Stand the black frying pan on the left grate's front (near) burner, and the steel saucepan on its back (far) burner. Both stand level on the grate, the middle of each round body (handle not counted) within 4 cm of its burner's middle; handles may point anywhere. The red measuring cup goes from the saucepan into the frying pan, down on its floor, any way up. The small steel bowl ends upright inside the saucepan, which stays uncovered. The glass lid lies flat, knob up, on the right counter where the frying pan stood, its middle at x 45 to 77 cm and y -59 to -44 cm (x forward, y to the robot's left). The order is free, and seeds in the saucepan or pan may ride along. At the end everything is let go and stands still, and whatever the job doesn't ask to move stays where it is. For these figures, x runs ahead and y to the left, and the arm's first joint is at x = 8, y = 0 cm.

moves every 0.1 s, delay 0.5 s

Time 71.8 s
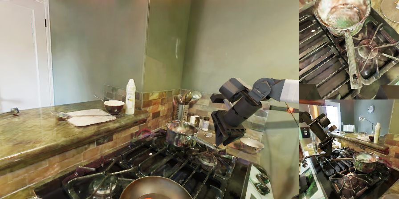C512 R574564375484581556597502525031

R530503538506504497500
R531501539506505497500
R532501540506505497500
R532498541507505497500
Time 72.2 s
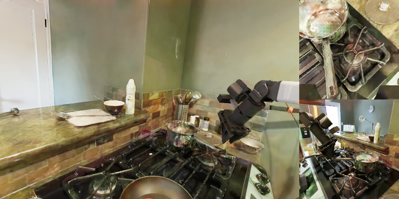C512 R585565384490581558599501516031

R533494544509506496500
R533491545510507496500
R534491546509507496500
R536493545509508495500
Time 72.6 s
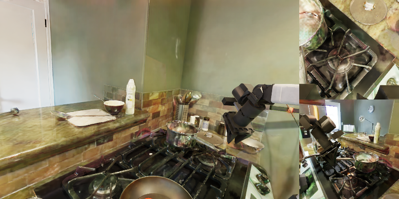C512 R596569392497582557600498508031

R537494545508508495500
R537494543508508494500
R538494543507508494500
R540494543507509493500
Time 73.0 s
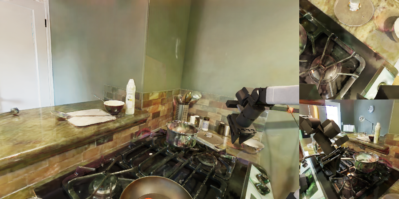C512 R606573401504583556600496499031

R541494543507509493500
R543495542507509493500
R543495541506509493500
R541495538506508493500
